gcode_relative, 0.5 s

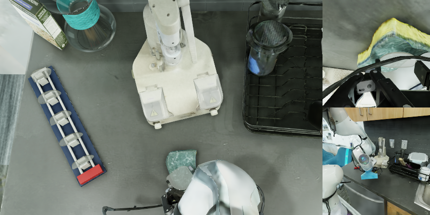R 432 35 39, 54 38 -75, -56 83 1, 56. Camera 323 -10 888, 31 11 -95, 3 -99 -10

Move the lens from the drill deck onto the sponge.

G91 G1 X0.7 Y0.1 Z0.5 A0.0 B0.0 C0.0 S16.0
